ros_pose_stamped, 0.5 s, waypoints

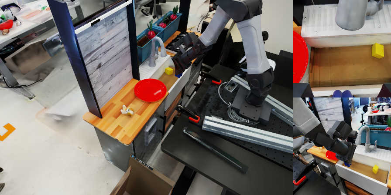R 396 -137 170, 61 -1 -79, -5 -100 -3, 32. Camera 90 680 880, 37 -57 -74, -84 -54 0
pose: {position: {x: 0.3964, y: -0.1368, z: 0.1695}, orientation: {x: -0.945, y: 0.028, z: -0.325, w: 0.007}}
gripper: {position: 0.0325}

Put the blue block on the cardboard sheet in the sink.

pose: {position: {x: 0.4322, y: -0.2479, z: 0.1740}, orientation: {x: -0.953, y: 0.079, z: -0.291, w: -0.019}}
gripper: {position: 0.0224}
